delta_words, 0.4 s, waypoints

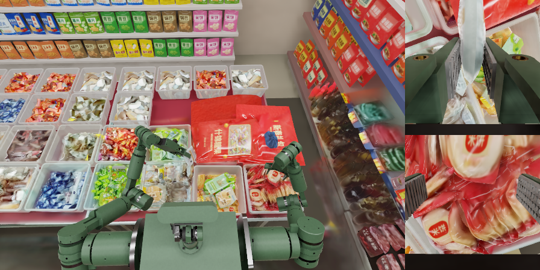R 406 1187 509, 2 100 5, 92 0 -40, 82. L -92 1150 616, 57 82 7, 79 -53 -32, 19. Camera 1403, 0 83 55, 100 0 0

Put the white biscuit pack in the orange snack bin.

R right 0 tipaway 0 open 3 L right 69 down 15 near 134 cw 11 tipright 1 close 1
